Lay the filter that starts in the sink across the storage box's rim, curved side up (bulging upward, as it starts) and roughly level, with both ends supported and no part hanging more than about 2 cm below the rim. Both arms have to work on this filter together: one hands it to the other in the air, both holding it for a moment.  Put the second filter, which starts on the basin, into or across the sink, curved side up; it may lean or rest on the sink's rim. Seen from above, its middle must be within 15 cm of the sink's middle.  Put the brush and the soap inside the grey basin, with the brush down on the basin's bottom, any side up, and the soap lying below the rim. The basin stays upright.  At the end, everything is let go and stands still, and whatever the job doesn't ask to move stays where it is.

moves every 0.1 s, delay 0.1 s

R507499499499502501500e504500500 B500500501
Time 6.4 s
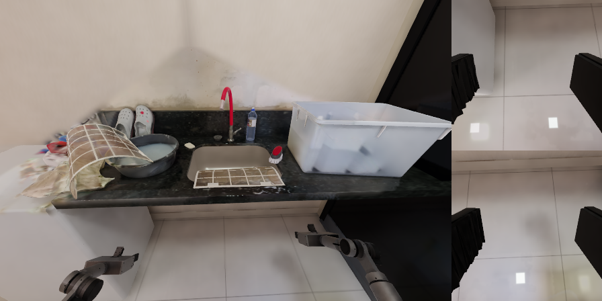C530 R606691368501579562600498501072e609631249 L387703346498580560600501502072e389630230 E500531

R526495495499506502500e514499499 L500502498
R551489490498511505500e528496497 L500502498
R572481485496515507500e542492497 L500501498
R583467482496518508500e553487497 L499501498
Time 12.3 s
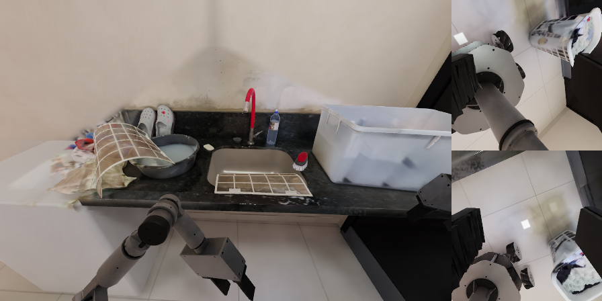C531 R650602322509597521592500460072e678567258 L510633292554581477575441471072e424620282 E500531

B514513517
B514513517
B515513517
B515513517
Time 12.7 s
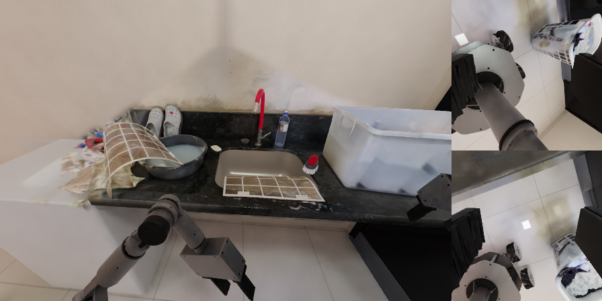C530 R653600325509597521592500461072e681564261 L513631294555581478576441472072e427617283 E500531

B515513517
B514513517
B514512516
B514512516
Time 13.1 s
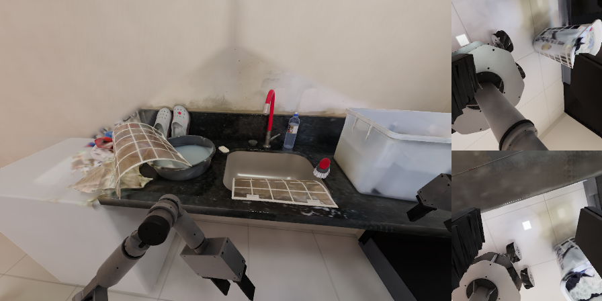C530 R649597321509597521592500460072e676562257 L508628292554581477575441471072e422615282 E500531

B514512517
B515513517
B515513517
B515513517
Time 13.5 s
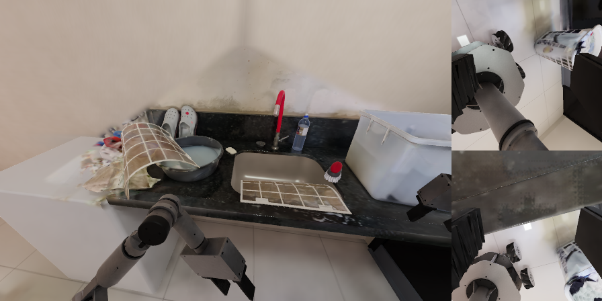C530 R652601322509597521592500461072e680566258 L512632290555581478576441472072e426619279 E500531

B515513517
B514512517
B514512517
B514512517
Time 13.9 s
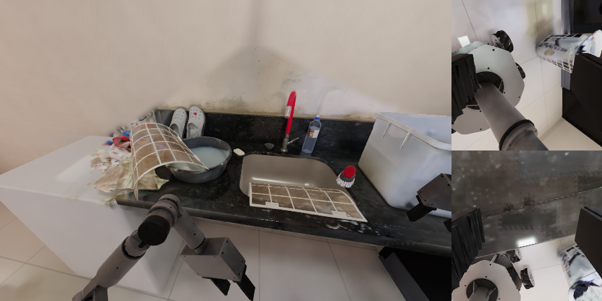C530 R650601320509597521592500460072e678566256 L510632290554581477575441471072e424619280 E500531

B514513517
B515513517
B515513517
B515513517
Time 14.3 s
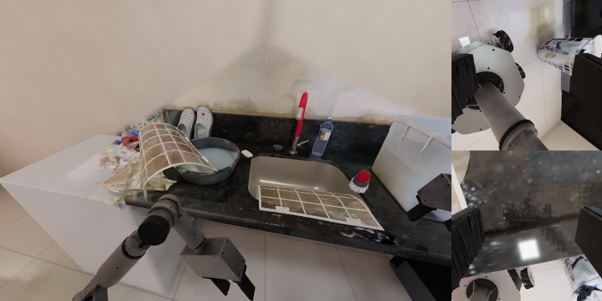C530 R649603321509597521592500460072e677567257 L509634291554581477575441471072e423620281 E500531

B515512517
B514512517
B514512516
B514513516
